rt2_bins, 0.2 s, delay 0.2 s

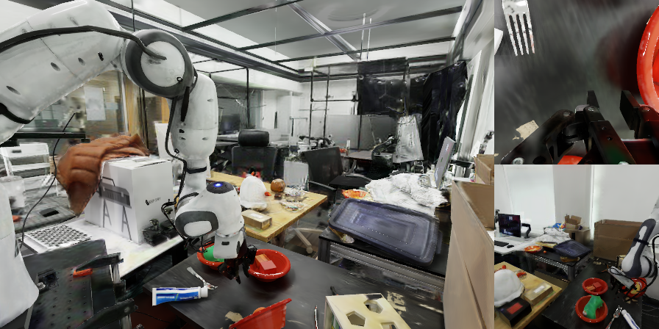R 549 10 68, 27 12 -96, 96 -3 27, 28. Camera 168 -564 577, 56 80 -20, 82 -57 0

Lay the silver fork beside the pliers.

0 108 161 126 124 133 135 172
